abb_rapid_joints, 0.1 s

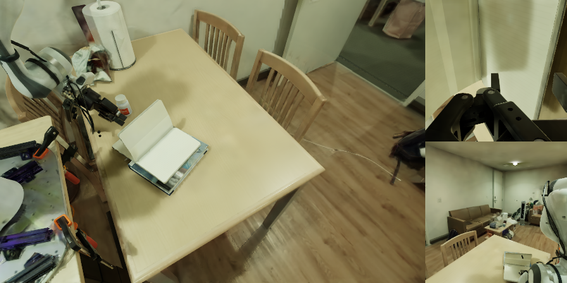R joints 57 54 2 -117 -67 119 91, 349 262 82, 54 -63 -56, -24 52 -82, 56. Camera 348 -430 722, 32 52 -79, 86 -51 1
MoveAbsJ [57.3,54.3,2.4,-116.7,-67.2,118.6,90.8], vmax, fine, tool0;
g_MoveTo 56.4;

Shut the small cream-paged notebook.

MoveAbsJ [56.9,57.2,1.7,-114.6,-67.8,119.6,91.4], vmax, fine, tool0;
g_MoveTo 55.9;
